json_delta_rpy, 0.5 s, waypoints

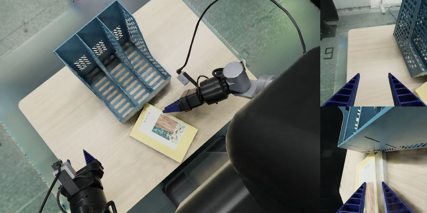R 272 -29 42, 40 81 -42, 21 -53 -82, 30. L 317 291 209, 80 -11 -58, -14 -99 0, 53. Camera 170 86 978, 13 -11 -99, -65 -76 0

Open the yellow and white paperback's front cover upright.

{"right": {"position": {"x": -11.6, "y": 28.8, "z": 22.5}, "rotation": {"roll": -1.8, "pitch": 5.3, "yaw": 7.4}}, "left": {"position": {"x": 0.2, "y": 0.1, "z": 0.1}, "grip": 0.50}}
